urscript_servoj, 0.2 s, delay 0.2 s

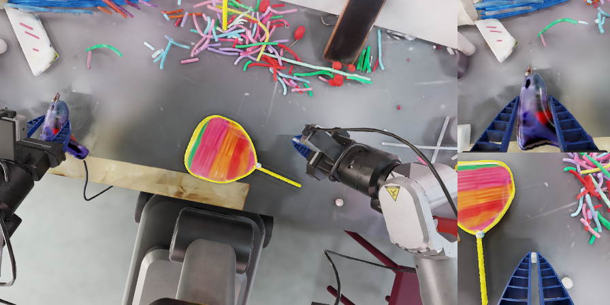R joints -12 -38 23 -96 123 -63 40, 329 -161 45, 18 46 -87, 93 -38 -1, 8. L joints 33 22 15 -107 -128 -35 -57, 249 407 53, 67 -1 -74, -1 -100 1, 51. Camera 297 63 699, -5 -9 -99, 21 -97 8
servoj([-0.2129, -0.6648, 0.3984, -1.6681, 2.1502, -1.0991, 0.7065]) # right
rq_move(234) # right
servoj([0.5808, 0.3887, 0.2561, -1.8667, -2.2322, -0.6042, -1.0022]) # left
rq_move(129) # left

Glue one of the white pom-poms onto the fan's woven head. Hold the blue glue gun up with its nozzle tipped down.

servoj([-0.2124, -0.6889, 0.3812, -1.7540, 2.1530, -1.1477, 0.7624]) # right
rq_move(247) # right
servoj([0.6196, 0.3902, 0.2989, -1.9753, -2.2584, -0.6708, -1.0591]) # left
rq_move(233) # left
